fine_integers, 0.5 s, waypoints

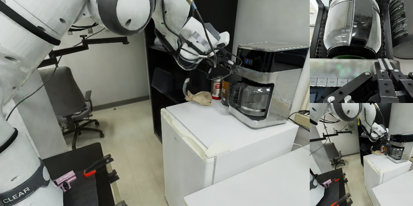R 869 190 246, 72 -16 -67, 20 98 -1, 0. Camera 213 -390 475, 33 84 -42, 92 -39 -7
86852,19002,24613,2225,23021,-1188,23

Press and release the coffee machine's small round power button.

81715,20133,25661,2088,23017,-949,4023
